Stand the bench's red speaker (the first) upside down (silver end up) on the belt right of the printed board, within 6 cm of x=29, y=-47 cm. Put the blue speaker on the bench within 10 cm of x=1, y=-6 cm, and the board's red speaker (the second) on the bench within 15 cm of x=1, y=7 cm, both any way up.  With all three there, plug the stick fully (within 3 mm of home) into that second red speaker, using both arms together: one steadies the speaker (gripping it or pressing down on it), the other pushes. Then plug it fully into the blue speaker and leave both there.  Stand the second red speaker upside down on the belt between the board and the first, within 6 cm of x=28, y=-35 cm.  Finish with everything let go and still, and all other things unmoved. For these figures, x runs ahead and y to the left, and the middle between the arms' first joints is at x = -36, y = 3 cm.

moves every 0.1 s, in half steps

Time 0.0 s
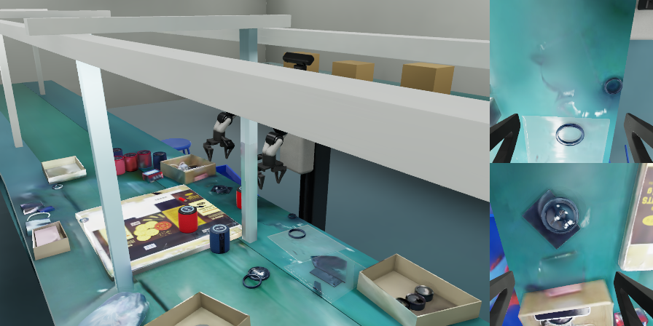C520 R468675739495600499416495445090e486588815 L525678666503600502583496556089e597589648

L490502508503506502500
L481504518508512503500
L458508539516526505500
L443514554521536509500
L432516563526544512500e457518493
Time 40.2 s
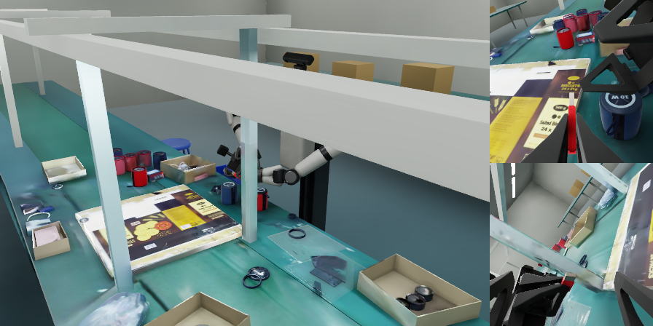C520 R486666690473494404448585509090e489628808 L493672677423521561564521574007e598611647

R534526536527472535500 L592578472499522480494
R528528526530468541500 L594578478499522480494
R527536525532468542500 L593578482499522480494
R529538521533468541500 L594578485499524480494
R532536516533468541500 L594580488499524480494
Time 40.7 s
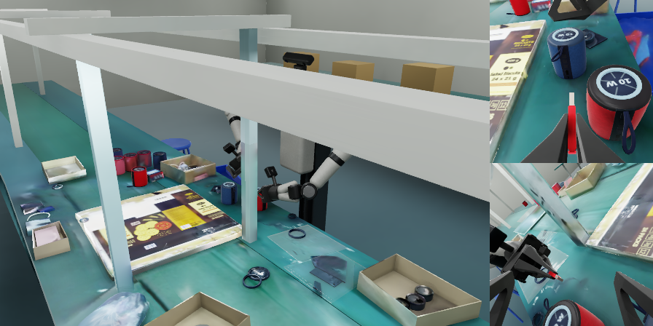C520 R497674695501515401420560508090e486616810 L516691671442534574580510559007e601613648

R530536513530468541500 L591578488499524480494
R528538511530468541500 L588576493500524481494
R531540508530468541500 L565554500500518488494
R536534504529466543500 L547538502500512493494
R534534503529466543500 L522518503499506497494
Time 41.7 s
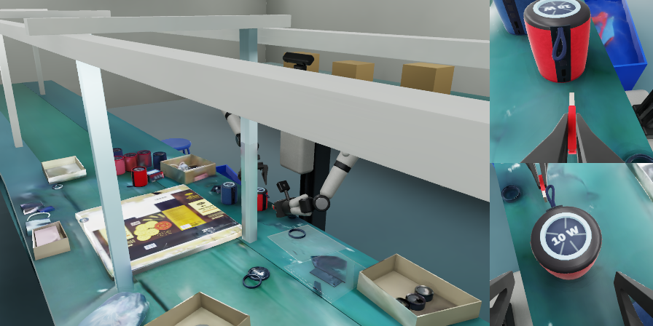C520 R513693701522569431404504474090e480607797 L532705669457541581588500547007e601618649

R506504499505492511500 L503502502
R504498498499496504500e502506501
Re501506506
R499496497
hold
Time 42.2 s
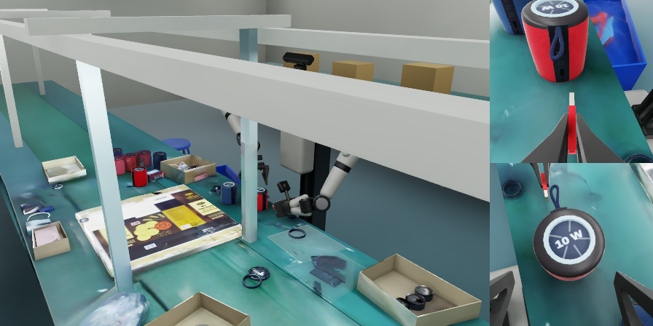C520 R514693700521570432404501471090e479607796 L532705669457541581588500547007e601618649

hold
hold
hold
R501508491 L497506505
R504516483 L493510510
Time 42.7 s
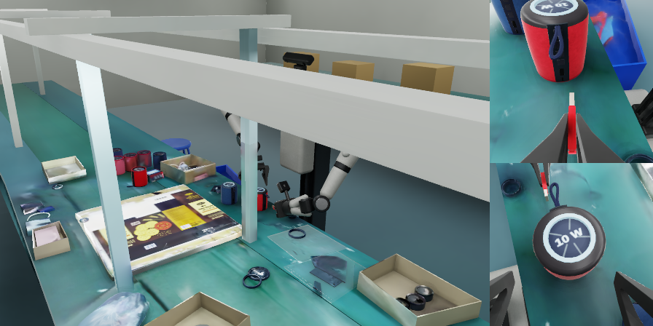C520 R514694700521571432404501471090e479609795 L532706670458541581589500546007e601619649

R507530471500502500500 L488518518502502501494
R511536462 L484522521
R512538460 L483516522
R512534463e509560479 L484508521
R508524469e511552490 L486504517
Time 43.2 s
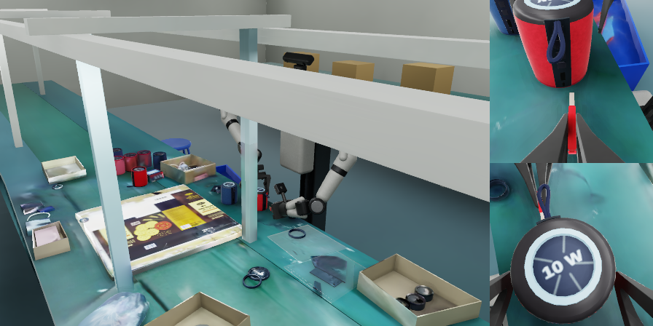C520 R515702692520570432404501472090e480619790 L529709674458541581589501546007e599623650

R510520481 L487500520
R509514494502500501473 L488498518
R503504495500500500473 L491498511
R501498496500500500484 L494500506
R502500497500500500487e504510505 L496500502
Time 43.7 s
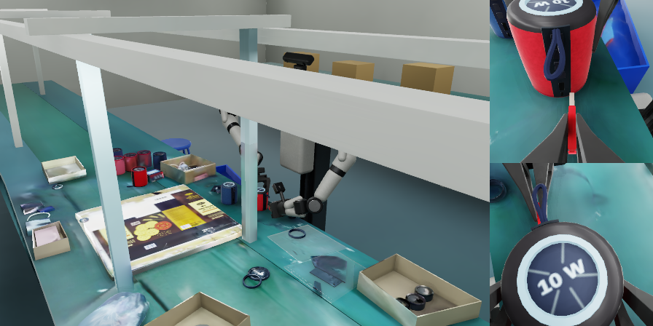C520 R516704690520571432404501472076e481623789 L528709677458540581589500546007e599623650

R498510506502502501487e506512509 L496500502
R498522518506502502487
R499518516507502500490
R500516512
R500514512
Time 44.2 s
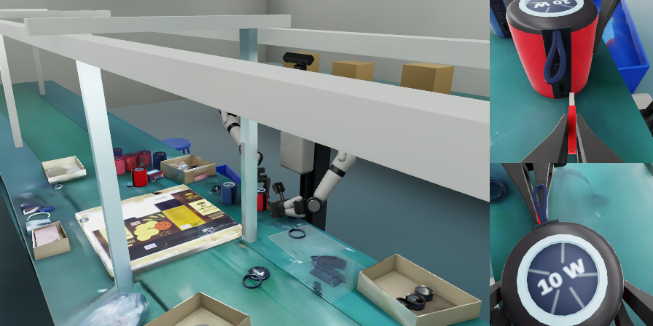C520 R516704690520571432404501472076e481624790 L528709677458540581589500546007e599623650

R500514512
R500516512
R500514512
R500514512
R500514512
R500516512
R500514512
R500514512 L496498502
R500516512 L494498506
R500514512 L493498507
R500514512 L494500506
R500516512 L497500505
